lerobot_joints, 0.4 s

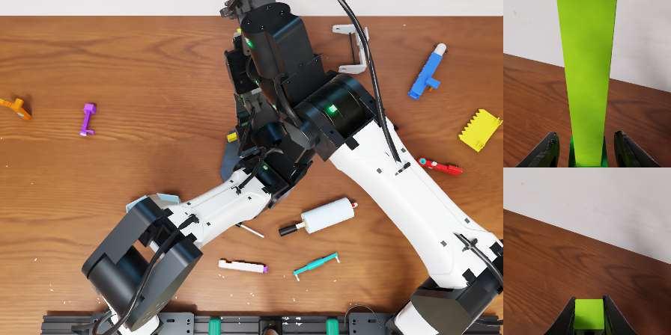R joints 42 102 109 -37 14 8, 425 50 373, 80 35 -49, 40 -91 0, 14. L joints -46 106 64 10 -66 -30, 420 47 206, 89 40 -20, 41 -91 -1, 34. Camera 29 36 909, 33 0 -94, 0 -100 0
{"right_j1.pos": 41.7, "right_j2.pos": 102.1, "right_j3.pos": 108.9, "right_j4.pos": -37.2, "right_j5.pos": 14.2, "right_j6.pos": 7.6, "right_grip.pos": 16, "left_j1.pos": -45.9, "left_j2.pos": 106.3, "left_j3.pos": 63.9, "left_j4.pos": 9.7, "left_j5.pos": -66.1, "left_j6.pos": -30.2, "left_grip.pos": 37}

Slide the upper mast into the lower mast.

{"right_j1.pos": 41.7, "right_j2.pos": 102.0, "right_j3.pos": 108.9, "right_j4.pos": -36.3, "right_j5.pos": 14.1, "right_j6.pos": 7.4, "right_grip.pos": 13, "left_j1.pos": -46.0, "left_j2.pos": 106.0, "left_j3.pos": 63.6, "left_j4.pos": 10.0, "left_j5.pos": -66.1, "left_j6.pos": -30.3, "left_grip.pos": 37}
